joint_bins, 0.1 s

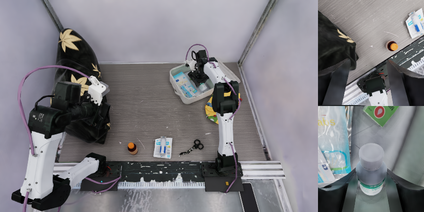R joints 8 138 121 -53 1 -29, 523 -254 50, 35 3 -94, 57 -80 18, 45. L joints -16 55 90 -85 12 14, 153 236 324, 54 -37 -76, -57 -82 -1, 64. Camera -178 -10 947, 51 2 -86, 0 -100 -2

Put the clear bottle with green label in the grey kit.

128 129 128 129 128 127 11 128 128 128 128 128 128 184
